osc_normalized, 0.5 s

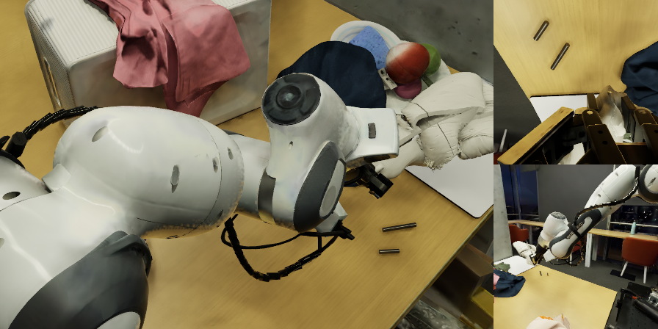R 834 48 121, 53 -3 -85, 7 100 0, 27. Camera 234 -299 947, 45 46 -76, 71 -70 0

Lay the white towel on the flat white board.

[0.235, -0.257, -0.172, -0.011, -0.046, 0.196, 1.00]
